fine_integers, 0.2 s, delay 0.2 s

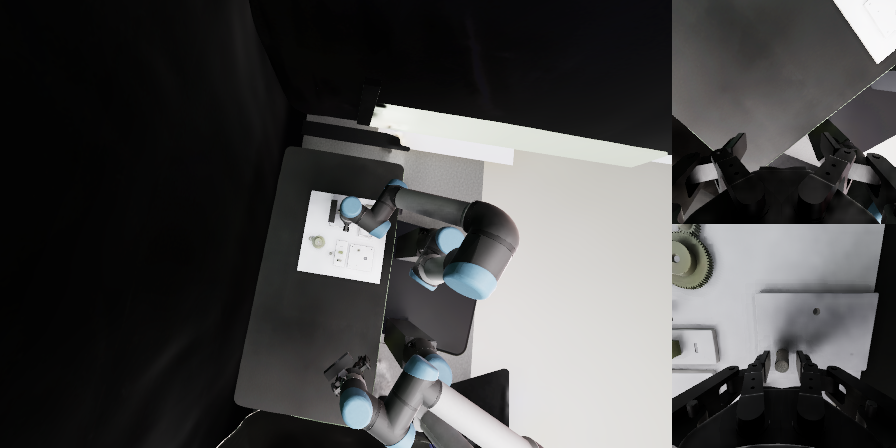R 413 -292 55, 0 0 -100, 1 -100 0, 32. L 326 253 293, -1 2 -100, -67 -74 -1, 85. Camera 434 -82 1293, 2 -14 -99, -99 -16 0
41330,-29249,5494,31390,151,-16,3156,32609,25341,29261,-29179,11181,288,8491

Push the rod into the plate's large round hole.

41115,-29125,4425,31394,126,-62,3150,32606,25343,29257,-29179,11181,290,8490
